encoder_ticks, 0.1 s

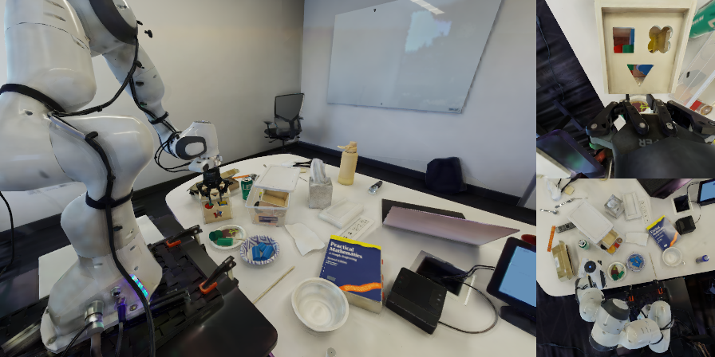R joints 71 36 -29 -134 48 159 116, 396 275 129, 0 0 -100, 90 -44 0, 42. Camera 0 -485 631, 62 65 -44, 72 -70 -2
2857,2458,1721,526,2599,3852,3367,42

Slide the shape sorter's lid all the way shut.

2858,2453,1721,523,2600,3852,3366,42
